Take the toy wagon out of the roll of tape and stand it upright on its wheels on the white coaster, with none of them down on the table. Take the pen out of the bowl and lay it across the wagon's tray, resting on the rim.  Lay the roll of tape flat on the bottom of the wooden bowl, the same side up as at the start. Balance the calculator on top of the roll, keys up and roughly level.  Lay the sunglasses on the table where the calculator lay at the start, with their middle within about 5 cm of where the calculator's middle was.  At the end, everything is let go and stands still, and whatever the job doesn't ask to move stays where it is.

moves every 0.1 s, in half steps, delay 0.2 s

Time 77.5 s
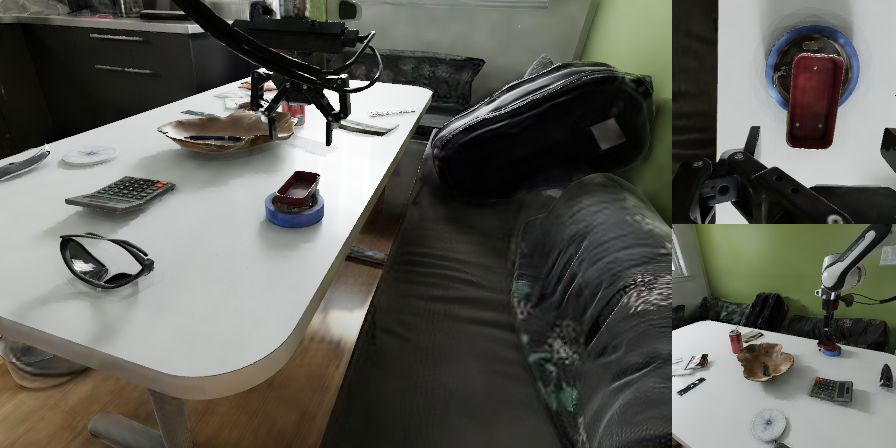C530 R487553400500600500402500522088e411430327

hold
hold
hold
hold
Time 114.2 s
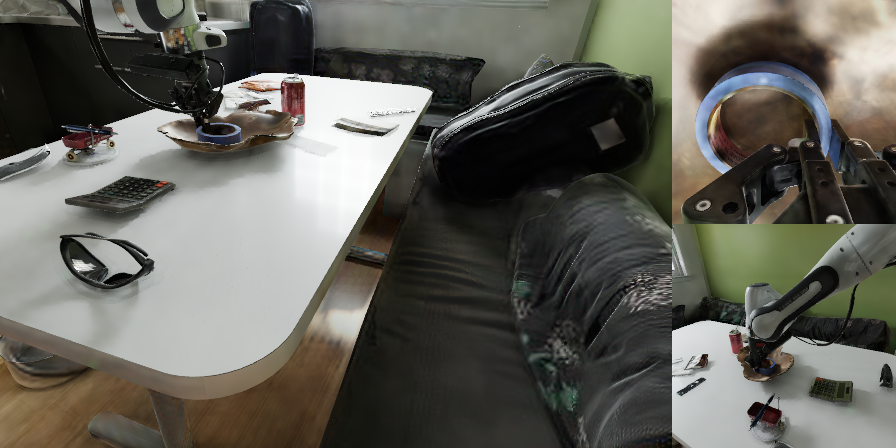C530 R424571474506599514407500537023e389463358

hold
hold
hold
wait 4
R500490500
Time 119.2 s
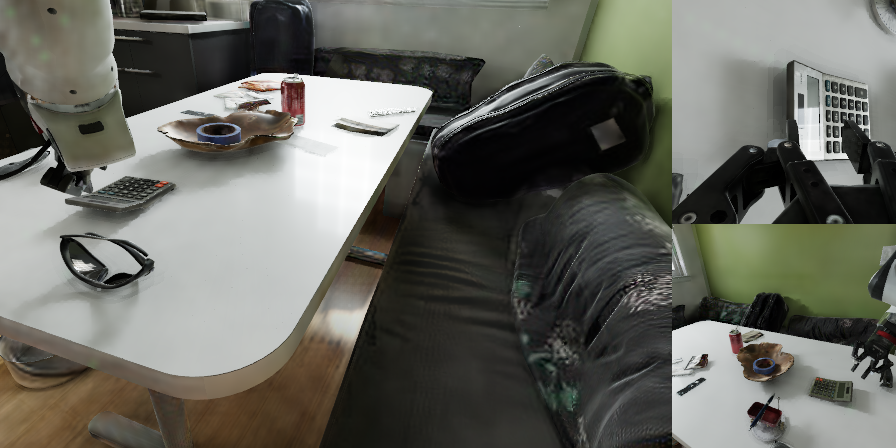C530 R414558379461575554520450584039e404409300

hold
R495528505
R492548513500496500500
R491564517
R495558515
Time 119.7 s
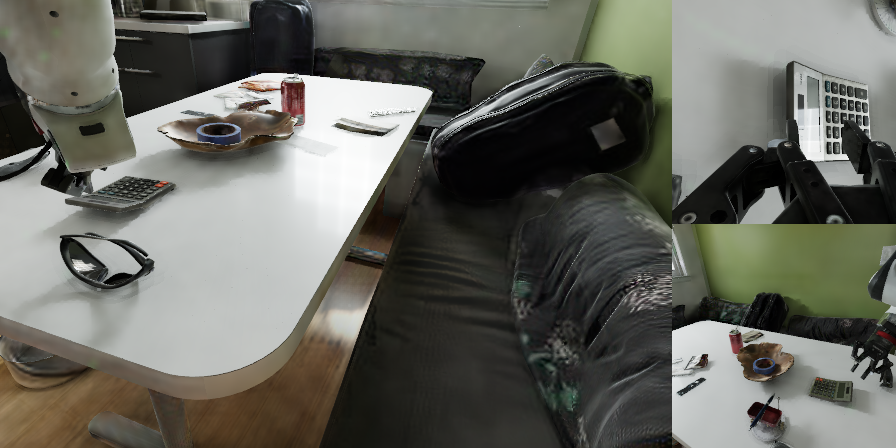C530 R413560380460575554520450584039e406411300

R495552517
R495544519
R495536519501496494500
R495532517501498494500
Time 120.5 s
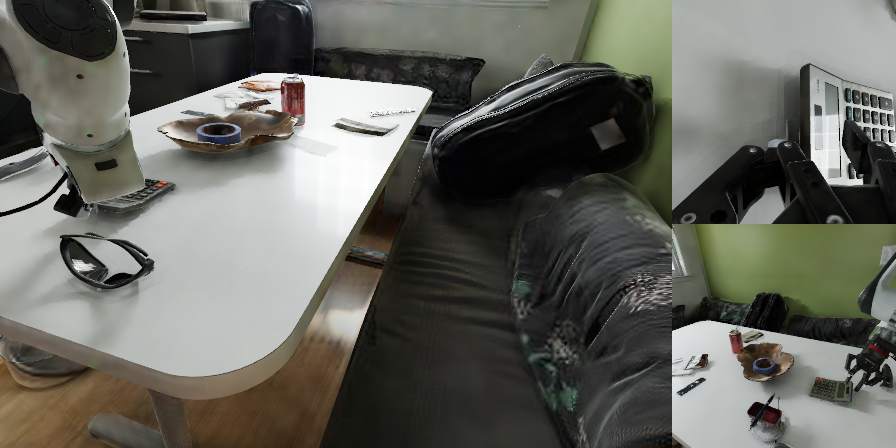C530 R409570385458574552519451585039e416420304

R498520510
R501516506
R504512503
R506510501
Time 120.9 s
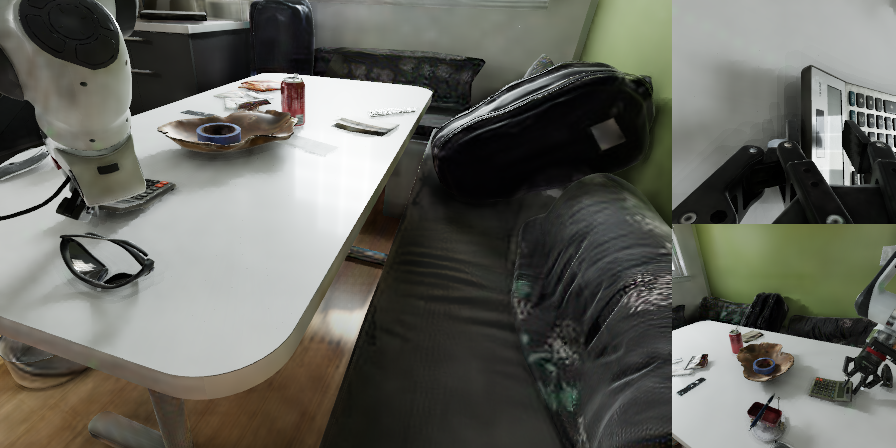C530 R408572386458574552518451585039e418422305

R506508499501502494500
R504506499
hold
hold
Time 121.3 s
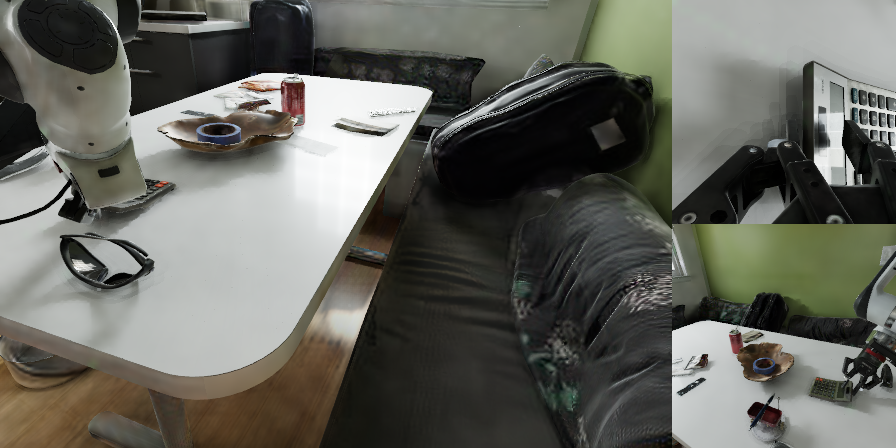C530 R409573386459575553518450585039e418423305

hold
hold
hold
hold
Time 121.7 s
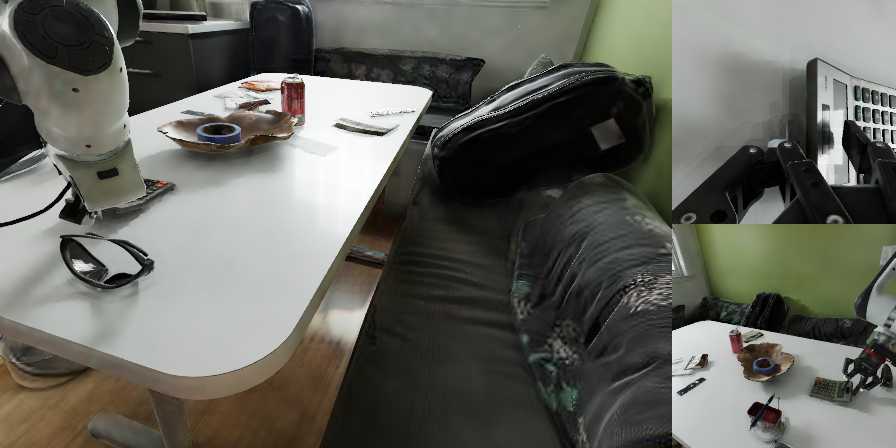C530 R409574386460575553518450585039e419424305

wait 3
R498498502500500500461
R498498500500500500461
R500492502500500500465
R500484502500500500474
R503462509508500499476
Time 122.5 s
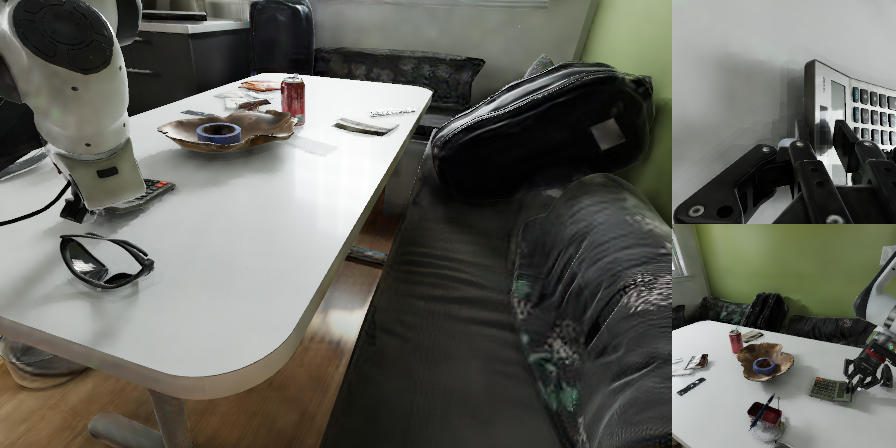C530 R409573387460575553518450585024e418423305

R504438513517500497476
R509402520536500492477
R509374520551500489479
R509358520561498486482
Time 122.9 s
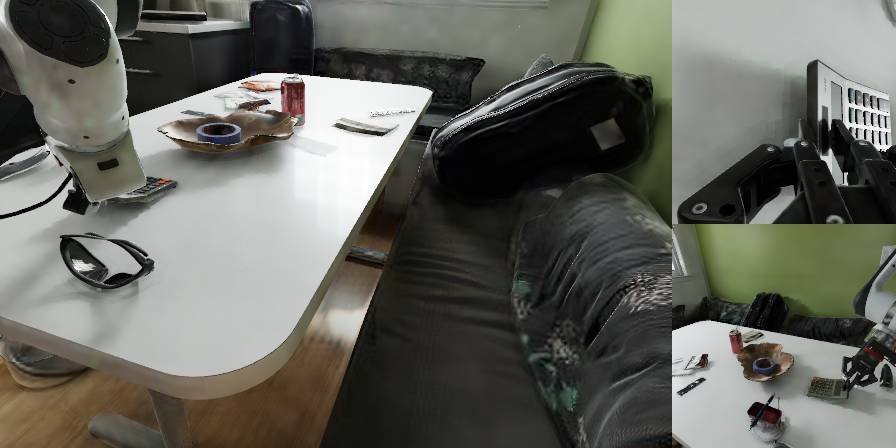C530 R409568391462572558517444581017e417421302

R511354516564498485487
R519374534555494485490
R523392555547490488491
R535422593530486493491
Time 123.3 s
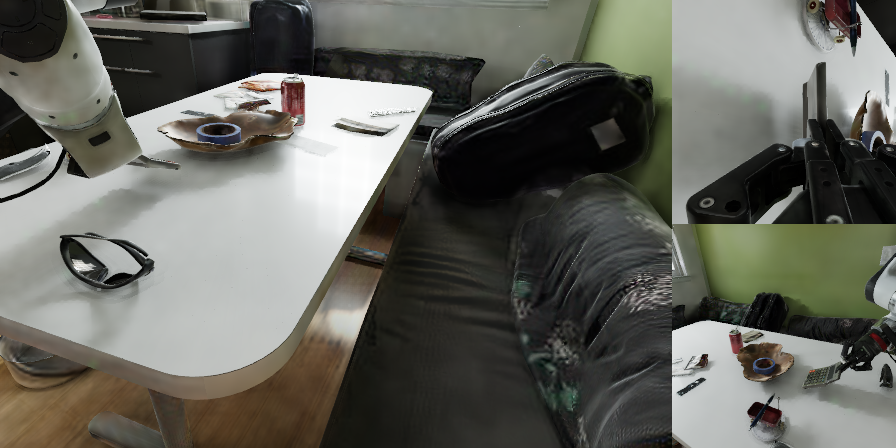C530 R412549397466553578513421559009e415416294

R545444626519482495491
R555462650513478498491
R559480661510478504491
R565500662505480507491
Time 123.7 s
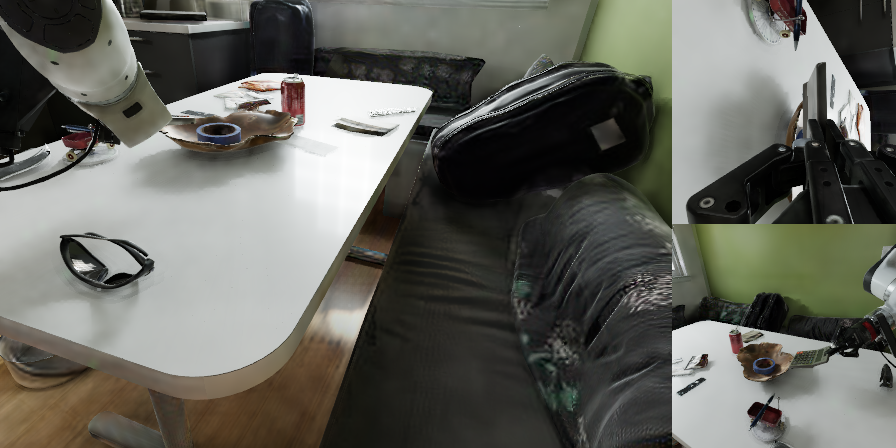C530 R418539411463545581504413549009e415417296

R572516659505480509491
R575530655505482509491
R575536651505482509491
R561558618503484509491
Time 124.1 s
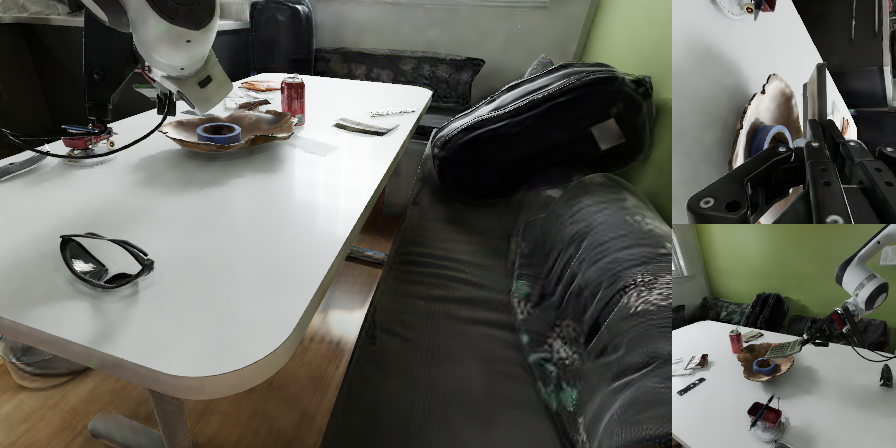C530 R427538435455543578499412548009e421428308

R546576585501488508491
R531580546501492508491
R519576520499494508491
R514558502499494506491
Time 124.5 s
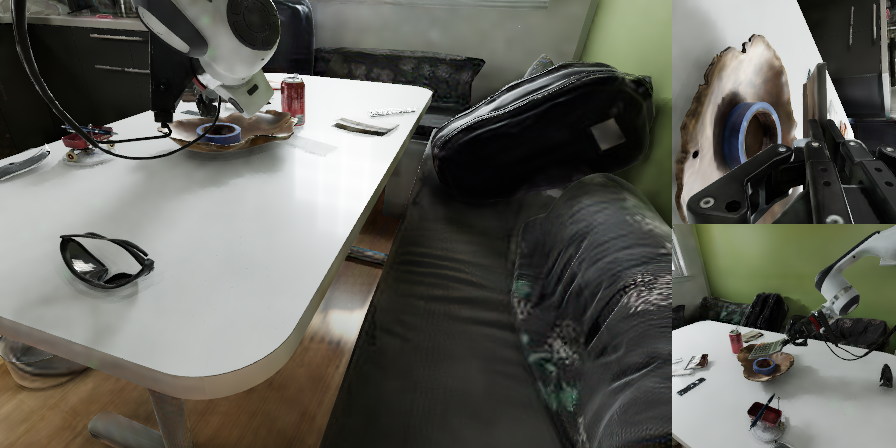C530 R433546451451541577497411546009e425443319

R511540496499494506491
R507524495499494504491
R503516494500492502491
R501512492500492502491
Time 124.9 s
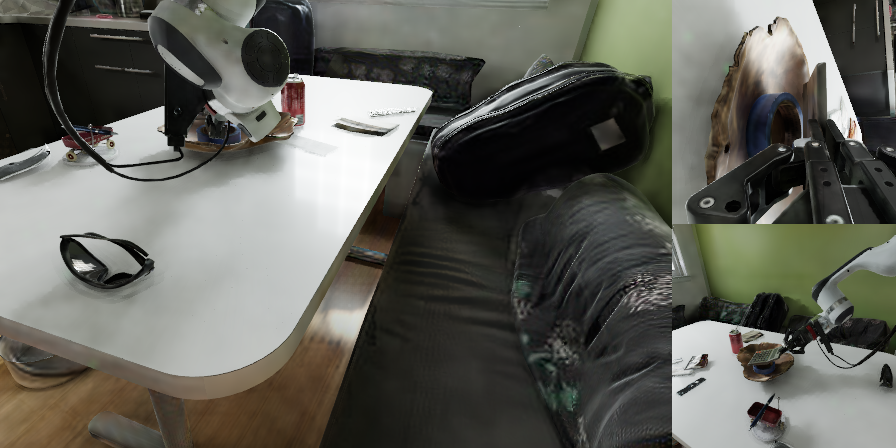C530 R435554452451540577500411546009e427450322

R499508492500492502491
R500508490498492502491
R500506488498492502491
R500506488498492502491
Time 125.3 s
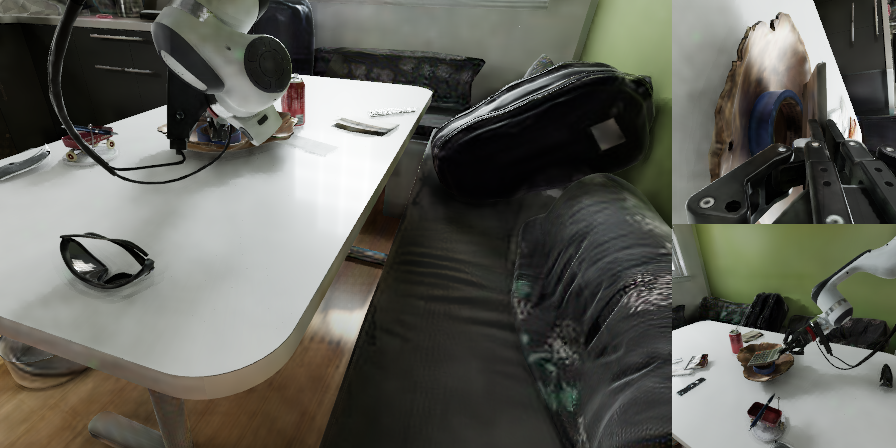C530 R435554453450540577500411546009e427452322

R498506487498492502491
R500506490498494502491
R499504494
hold
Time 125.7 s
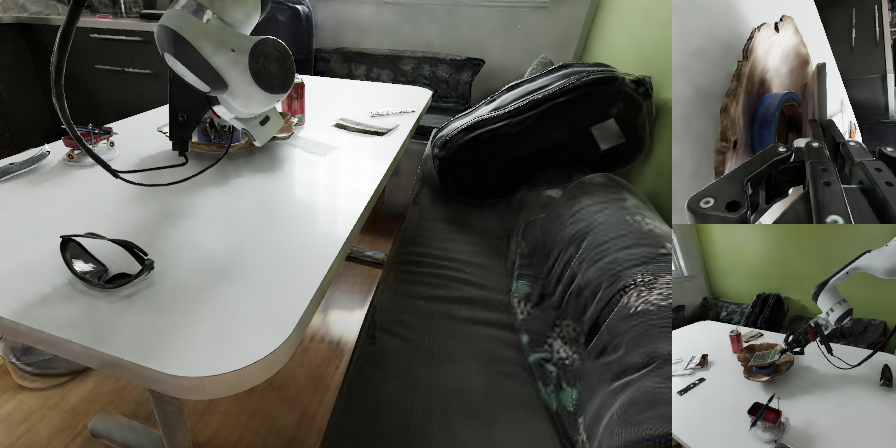C530 R435555451448540576498411546009e427452322

hold
hold
hold
hold
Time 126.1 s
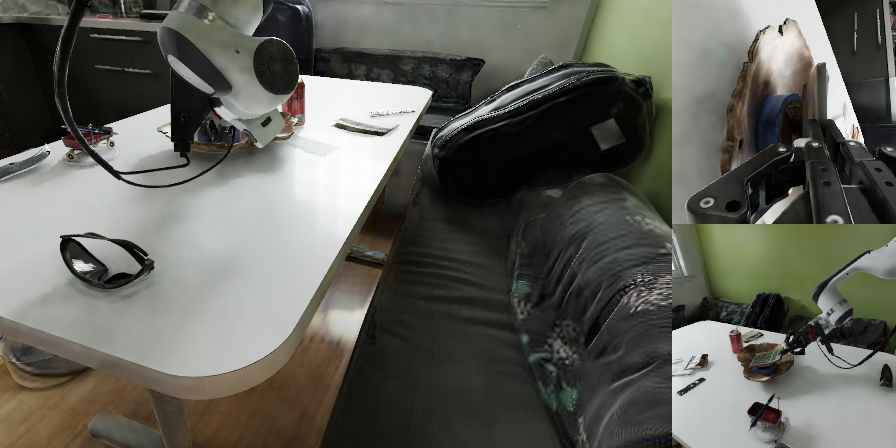C530 R435555451447540575499411546009e427452323

hold
hold
R502506500492500499515
R502514502482500499515
R500522502474500499516
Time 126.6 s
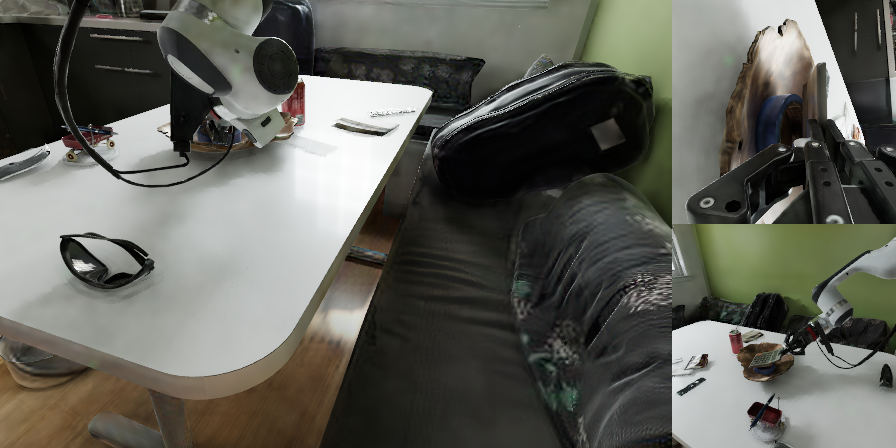C530 R435555451447540575499412547009e427452323

R498526502468500498508
R498526500464500496500
R499522496462502495500
R501512496472502495500
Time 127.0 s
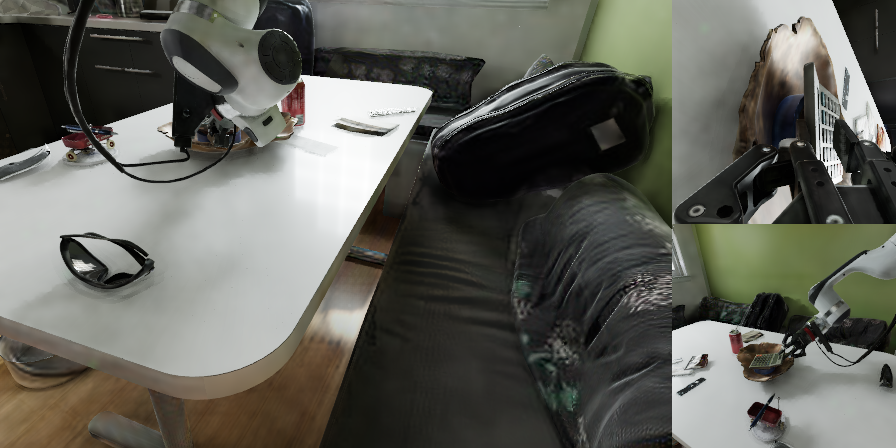C530 R434560452446550568499419559025e424452327

R503502494485502495500
R508494487492502497500
R512492480
R525480464
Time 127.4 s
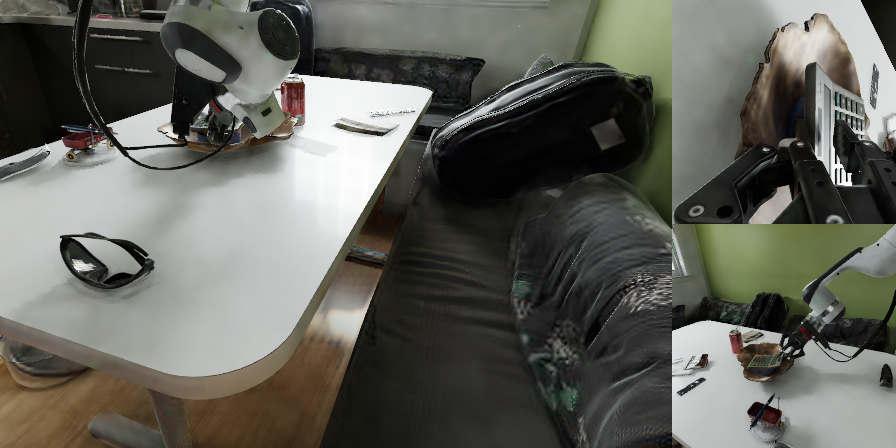C530 R434561453447557563499425566025e421451331

R531466453
R534452421492502497507
R535444392487506496507
R513458354473512491500
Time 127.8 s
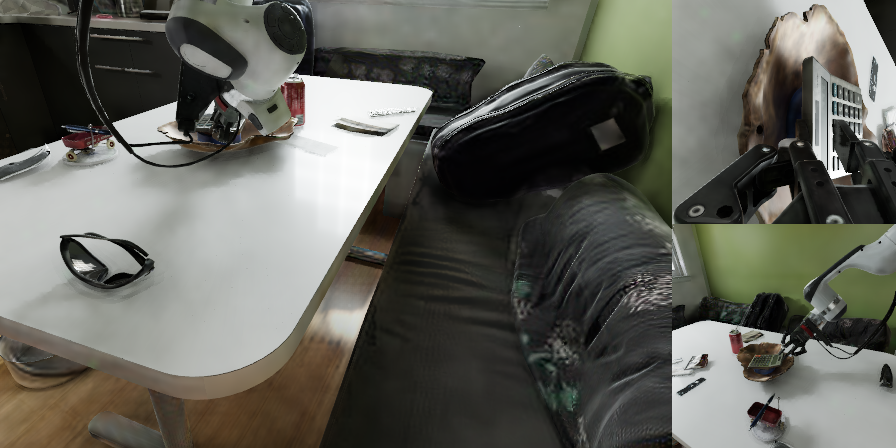C530 R439559450449558564499425567028e421447329

R489472328462518487500
R470486310454524482507
R461496302449528477507
R456496296447532477505
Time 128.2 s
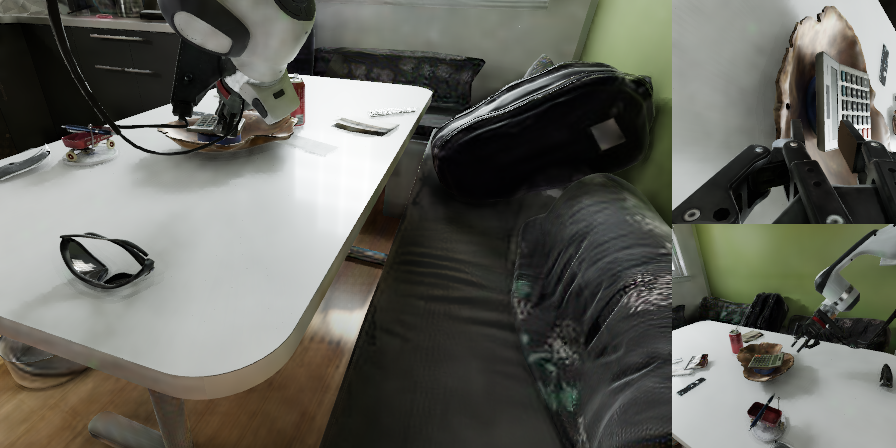C530 R444554432455567559501434575035e418434322

R457496294448532475500
R459494292446532474508
R461494292446532474508
R460492296448530473505
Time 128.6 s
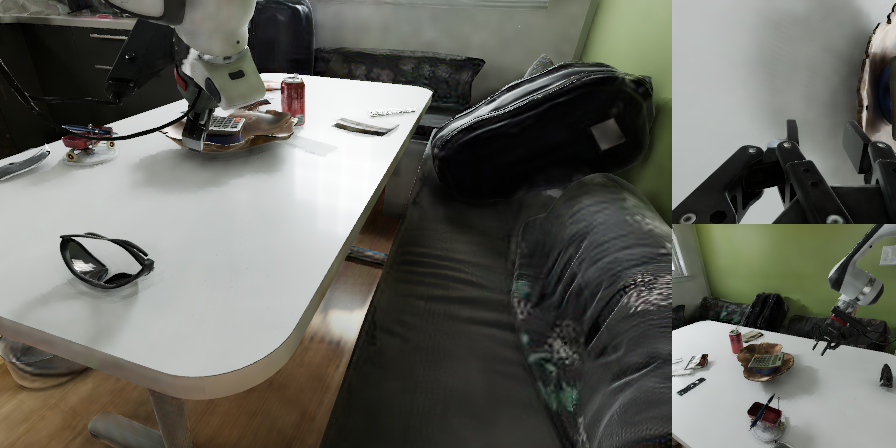C530 R441555407469583546509455589042e406418317

R460490298450530473500
R461490302452530473507
R461490304452530473507
R462488309454530474505
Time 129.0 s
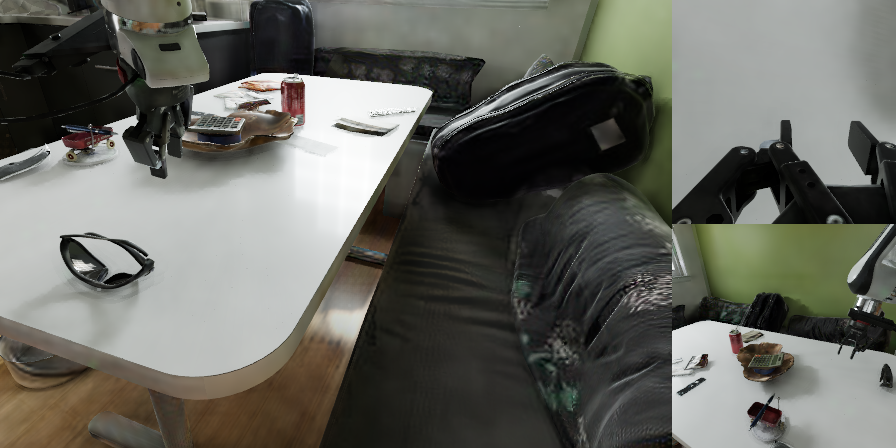C530 R438556380484596525520479596050e392407312

R460488312456528474500
R464486370473520481500
R468486427488510488500
R476486474499502494500
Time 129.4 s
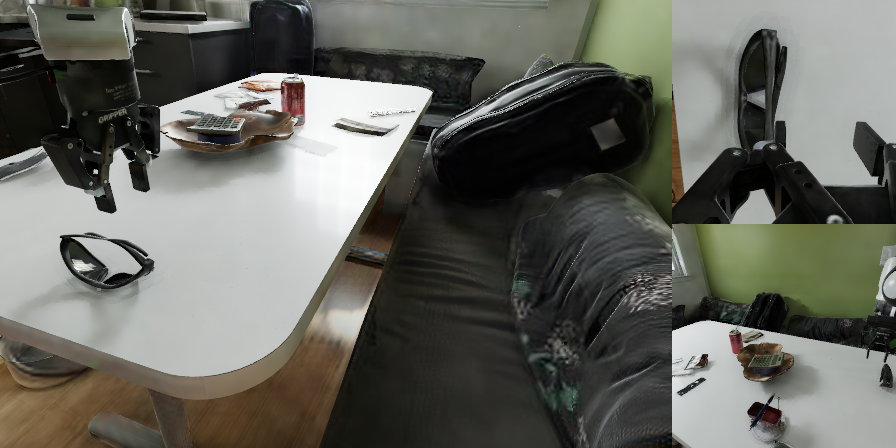C530 R435556353497600500533501594055e384402307

R483490493
R487494496
R487496494
R489496494
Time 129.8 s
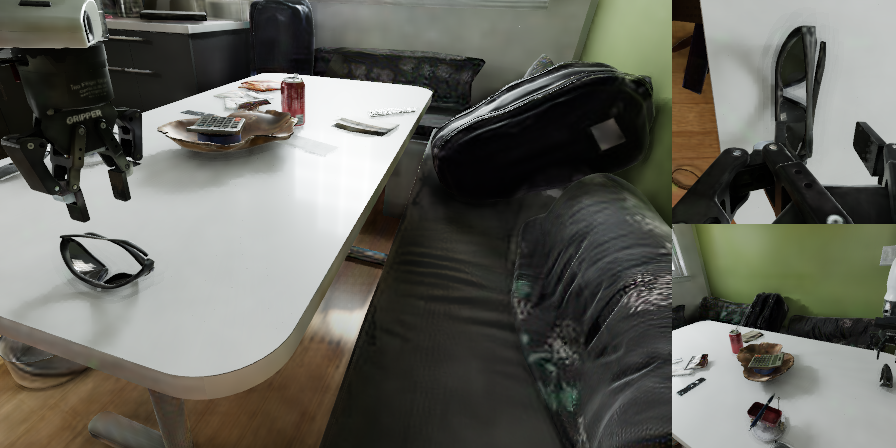C530 R434555350498600499536502593055e381400304

R492496497
R496496499
hold
hold
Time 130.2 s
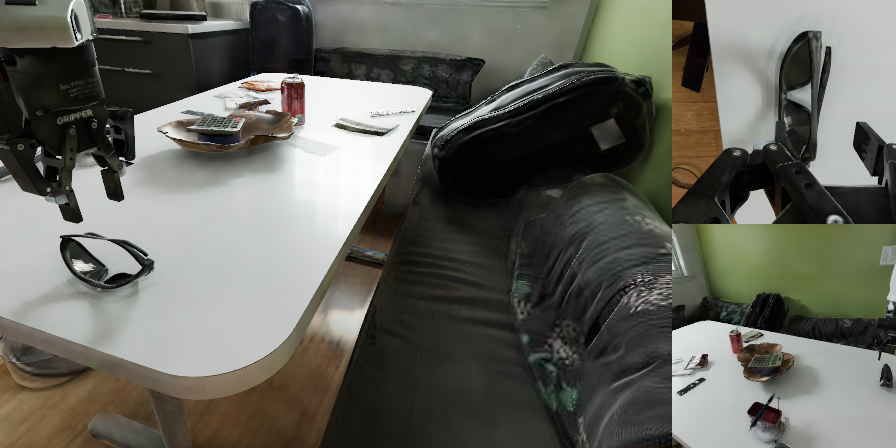C530 R432555349500600500534500594055e380399303

hold
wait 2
R500526502500500500495
R500546502500500500495
R500562502
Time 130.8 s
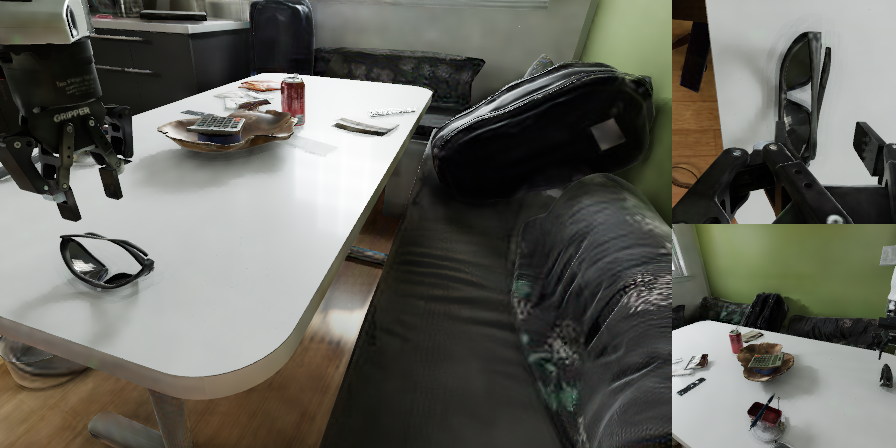C530 R432555349500600500534500594053e380400303

R497556504
R499556504
R501550506
R505546509
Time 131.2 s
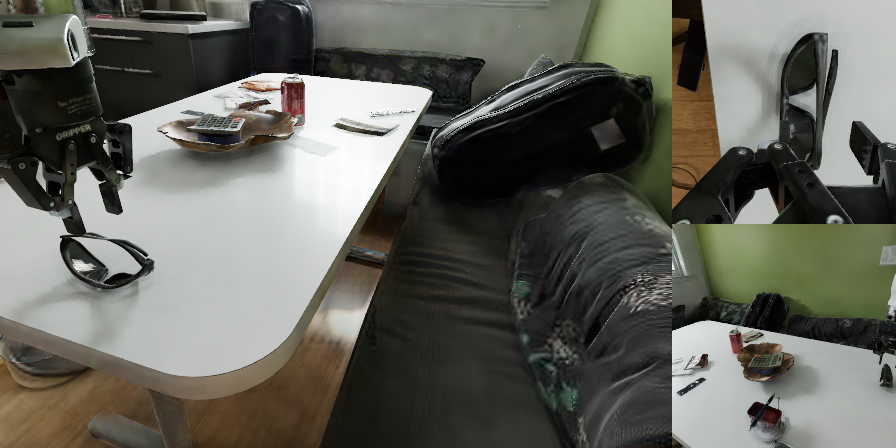C530 R431560349501600500534500594050e383401307

R506542511
R506540511
R507538509500504502500
R507536509
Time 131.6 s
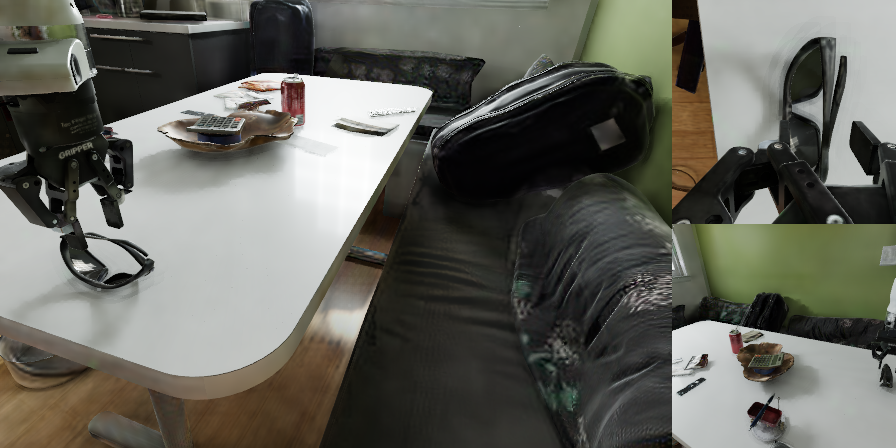C530 R431565349501600500534500594050e386404310

R507536507
R507532509
R505526509
R505520509
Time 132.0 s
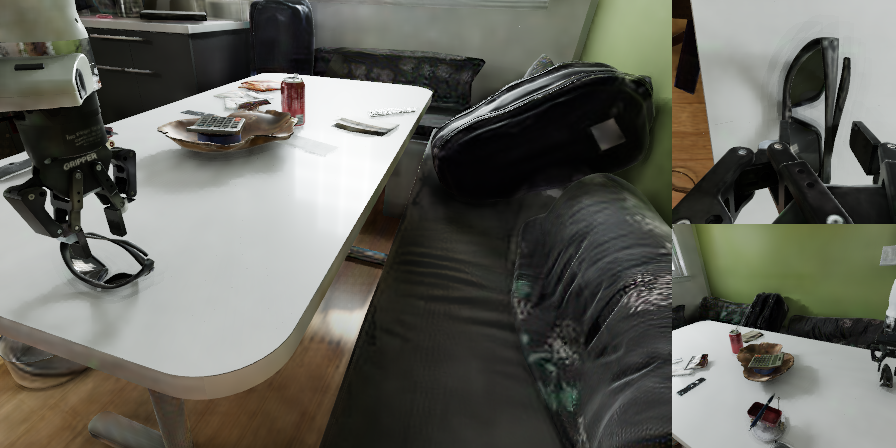C530 R431567349501600500534500594050e388405312

R505518509
R505516509
R505516509
R503514507
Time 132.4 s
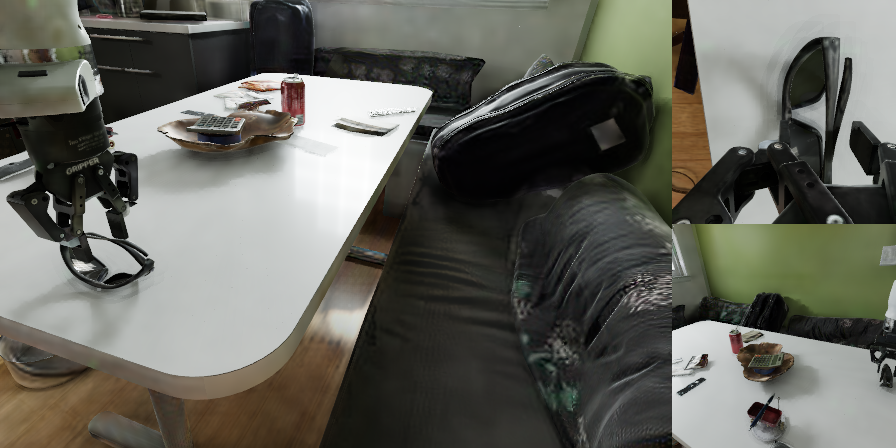C530 R431568349501600500535500594050e389406313

R504512503
R504506501
hold
hold
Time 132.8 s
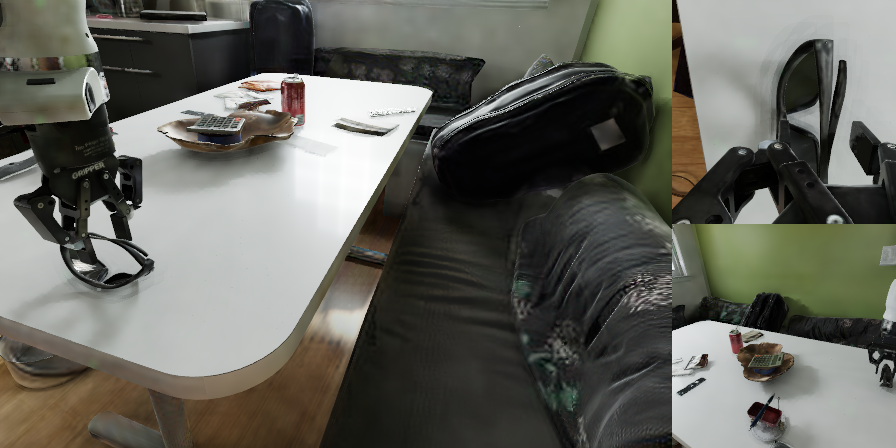C530 R432570350500600500536500593050e390407315

R500496498
R498496498
R498496498
R498496498
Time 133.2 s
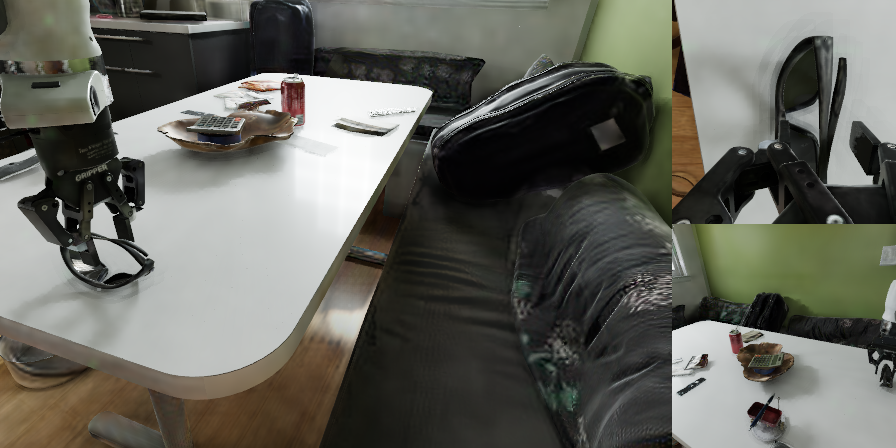C530 R432571350500600500536500593050e391408315

R498496498
R498496500
R498496500
R498496500
R498496500500500500460
R498496498500500500460
R498488498500500500460
R498480498500500500463
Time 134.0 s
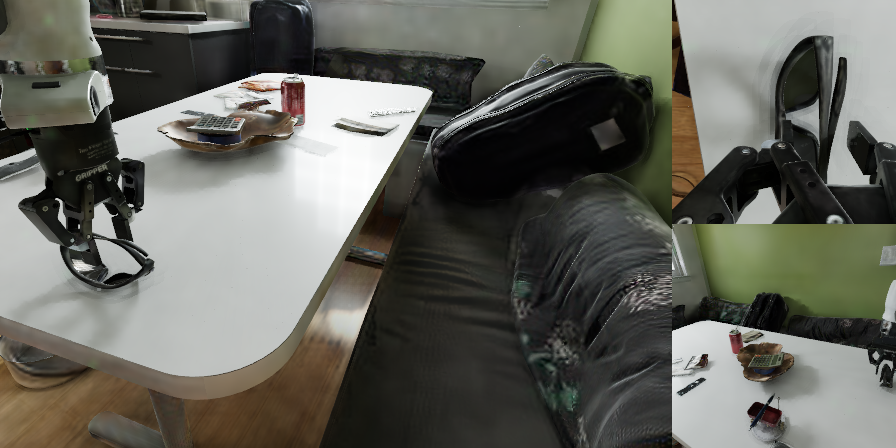C530 R432570350500600500535500594032e390407315

R496454497500500500473
R494430497500500502482
R481422527498500502491
R467422559498500502491
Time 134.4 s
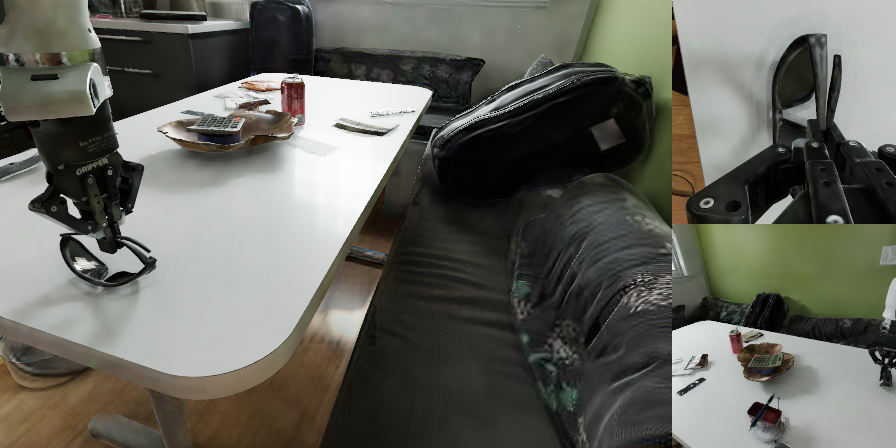C530 R433567351501600501535499594009e388406313

R450444603498500502491
R440466636
R436486655493504503491
R439498664493504503491
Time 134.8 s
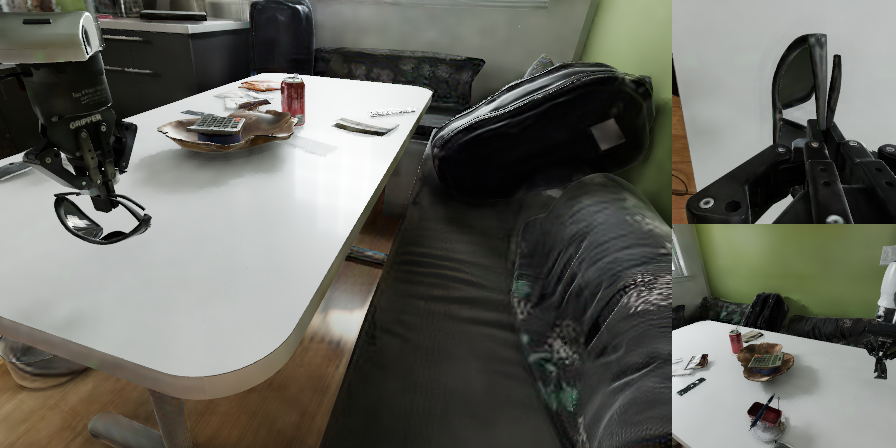C530 R427557364501600503534497594009e381402310

R447508665492504501491
R453516666492504501491
R464540640492506501491
R474560617492506501491
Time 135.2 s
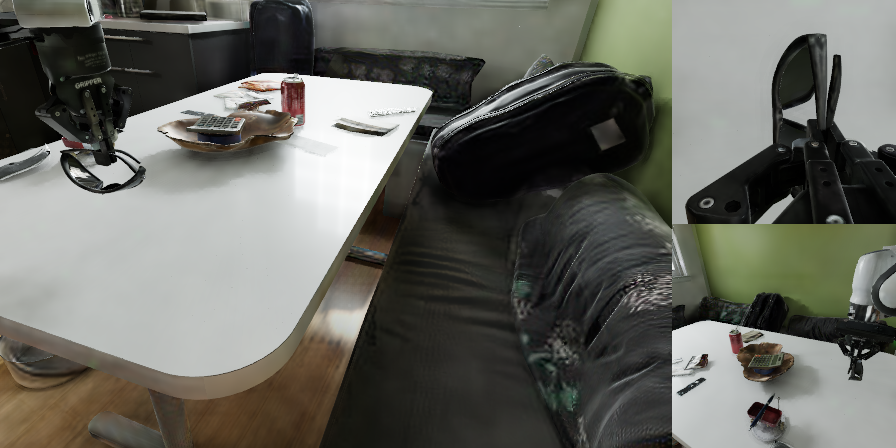C530 R416553391500600504533496594009e379405318

R490582569490506500491
R502592535490504500491
R510584514490504498491
R513568508494504497491
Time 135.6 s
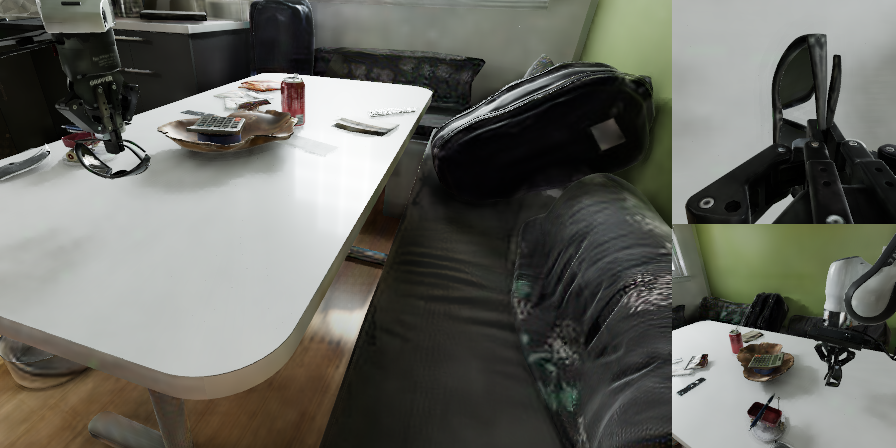C530 R412561402499600502534499594009e380411327

R513550508496504497491
R513538508497504495491
R513528508497504495491
R511522506497504495491
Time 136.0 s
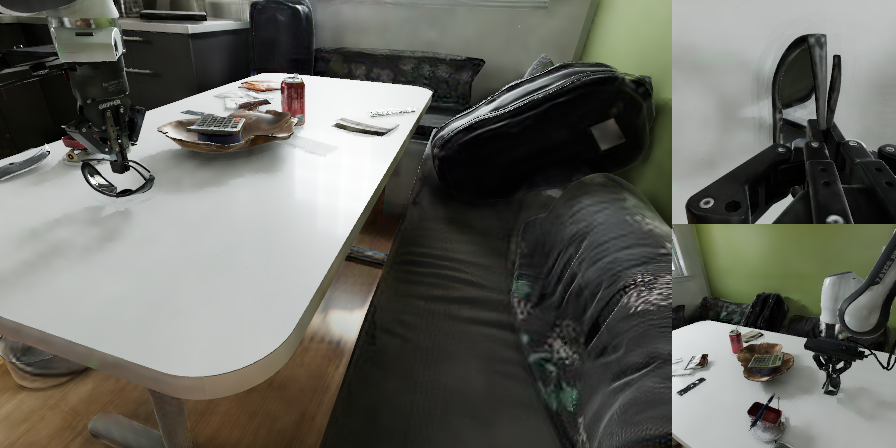C530 R412566402498600501534500594009e382414331

R511520506497504495491
R510520504497504495491
R510520504
R508520503
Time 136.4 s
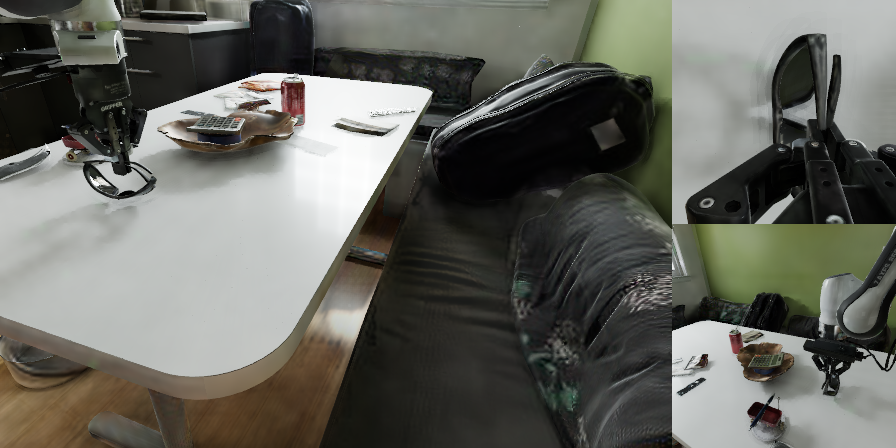C530 R412567402499600501534500594009e383415332

R506514503
R504508503
hold
hold
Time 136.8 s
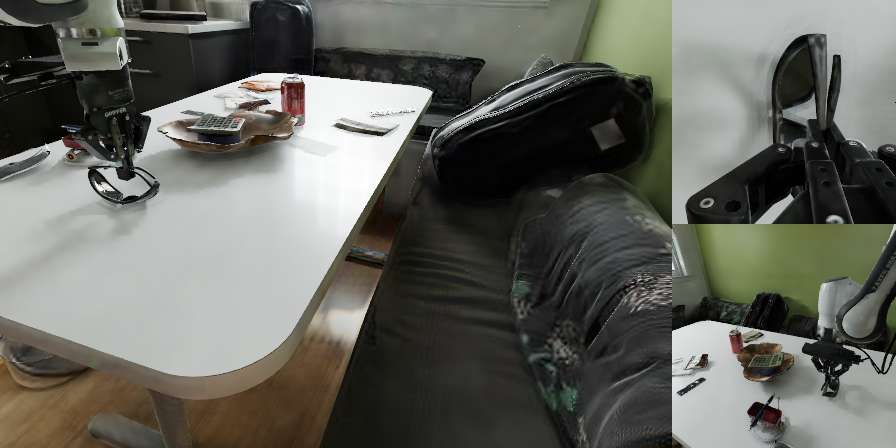C530 R413569403500600499536501593009e383417334

hold
hold
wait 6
R498498498500500500540
R498498498500500500540
